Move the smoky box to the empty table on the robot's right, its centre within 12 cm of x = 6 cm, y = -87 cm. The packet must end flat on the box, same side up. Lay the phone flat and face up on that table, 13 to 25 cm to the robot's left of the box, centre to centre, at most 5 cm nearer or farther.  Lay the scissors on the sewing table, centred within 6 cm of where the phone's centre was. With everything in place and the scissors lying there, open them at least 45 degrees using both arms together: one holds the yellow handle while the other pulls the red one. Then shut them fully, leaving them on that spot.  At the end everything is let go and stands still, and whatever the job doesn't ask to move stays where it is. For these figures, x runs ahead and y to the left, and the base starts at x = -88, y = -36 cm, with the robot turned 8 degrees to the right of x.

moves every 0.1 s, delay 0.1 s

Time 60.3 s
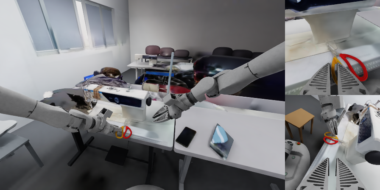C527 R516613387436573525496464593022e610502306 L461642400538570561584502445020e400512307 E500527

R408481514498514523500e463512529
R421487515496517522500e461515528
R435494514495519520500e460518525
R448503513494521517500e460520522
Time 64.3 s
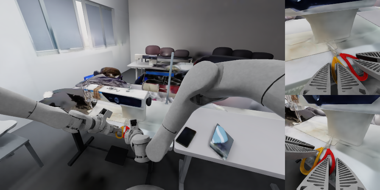C527 R479643395477556579596501527018e555533327 L461642399538570561584502446017e400513307 E500527

R501500501500500500492 L500500500500500500492
R501500501500500500494 L501500500500500500494
R500500501500499500495 L501500499499500500495
R500500500500499500495 L501500499499500500495
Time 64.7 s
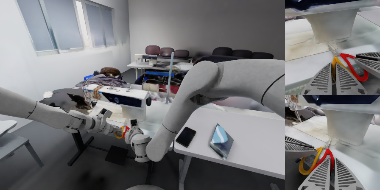C527 R480643395477556579596501527010e555533327 L460642399538570561584502446010e400513307 E500527

R500500500500500500495 L501500499500500500495
R500499500500500500505 L501500499500500500505
R500497500
R501498501500498500500
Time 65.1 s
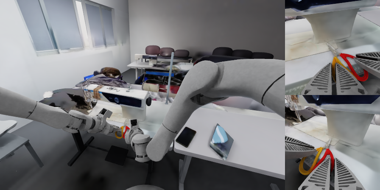C527 R480643395477556579596501527010e556533327 L460642399538570561584502446010e400512307 E500527

R501498502501496500500
R502498504501493500500
R504498505500490500500
R506498508500486500500
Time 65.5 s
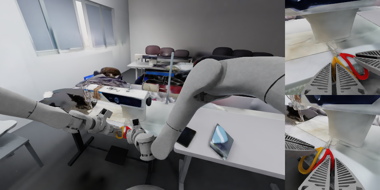C527 R481643396472556578594501534010e559530327 L460642399538570561584502446010e400512307 E500527

R507498510500483500500
R508498511500483500500
R507497511500482500500
R507498512501482500500e534499496
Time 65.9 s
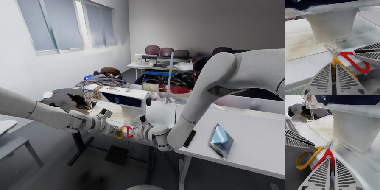C527 R483643399454557569583501555010e570526327 L460642399538570561584502446010e400512307 E500527

R506498512501482500500e533504495
R506498514500483501500
R506499513500483501500
R504499514500483501500
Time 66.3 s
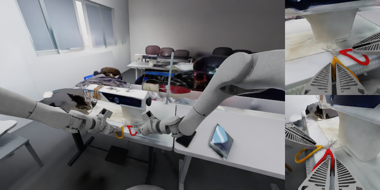C527 R485642403438557554566501575010e580526326 L460642399538570561584502446010e400512307 E500527

R503499513500484500500e515522494
R503499509501490500500e514520495
R503501507500493501500
R502501507500492500500
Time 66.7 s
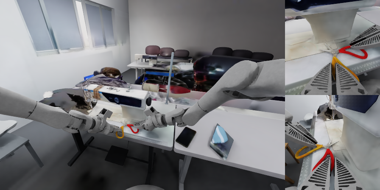C527 R486642407428556541550501587010e585532324 L461642399538570561584502446010e400512307 E500527

R501501507500492500500
R500502507500493500500e500520497
R500502505501495500500e501518497
R501502504500496500500
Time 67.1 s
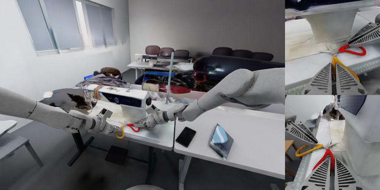C527 R486641409424556533540500592010e584539323 L461642399538570561584502446010e400512307 E500527

R501502504500494500500
R500502504500495500500
R500502503
R500502501
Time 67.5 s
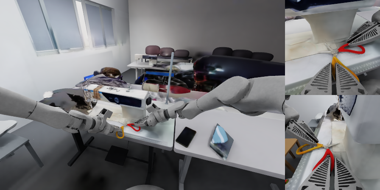C527 R486641410422556528533500594010e583544323 L461642399538570561584502446010e400512307 E500527

R499502500
R499502500
R499502500
hold
hold
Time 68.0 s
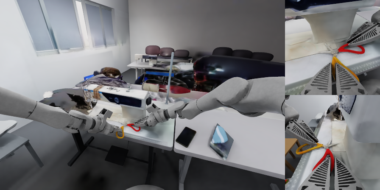C527 R486642410422556527534500594010e583544323 L461642399538570561584502446010e400512307 E500527

hold
hold
R500500499500502500500
R500500498500504500500
R500498495500507500500
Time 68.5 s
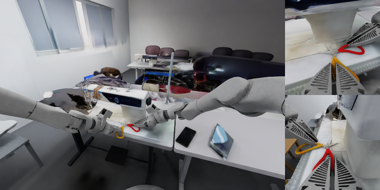C527 R486643410423556529536501593010e583543323 L461642399538570561584502446010e400512307 E500527

R501498493500510500500
R500497489500514500500
R500497487500517500500
R499497486500518500500e509484499
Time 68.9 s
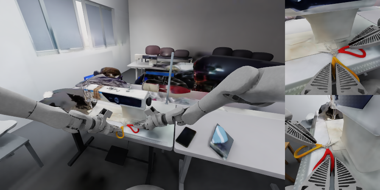C527 R486643407429556542551501586010e586536323 L460642399538570561584502446010e400512307 E500527

R498497486500518500500e505491499
R497498486500519500500
R496498487500519501500
R495498487500519501500
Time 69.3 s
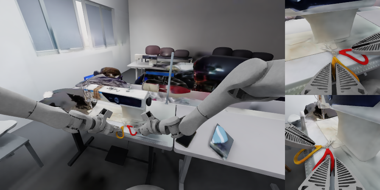C527 R485643402443557559572500569010e586532323 L461642399538570561584502446010e400512307 E500527

R493498488500519500500
R492499488500519500500
R491499489500517501500
R494500492500511501500
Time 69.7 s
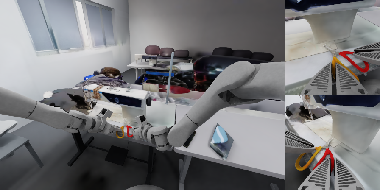C527 R483642399461557572588500548010e579536325 L461642399538570561584502446010e400512307 E500527

R494499493500509501500
R494499494500510501500
R494499494500509501500e474502503
R495499495500508501500e473498503
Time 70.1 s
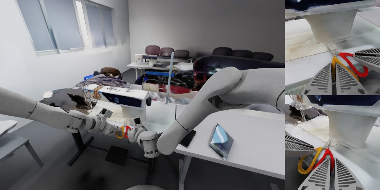C527 R481643397471556577594501535010e572540326 L461642399538570561584502446010e400512307 E500527

R496497497501505500500
R496498497501505500500
R496498497500507500500
R495498497500506501500e476495500
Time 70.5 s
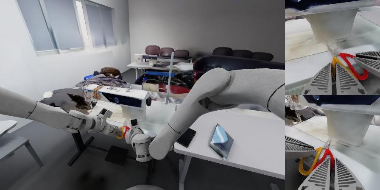C527 R480643395478556580597500526010e564540326 L460642399537570561584502446010e400512307 E500527

R496498499e482492501
R496497499
R497498499
R498498499
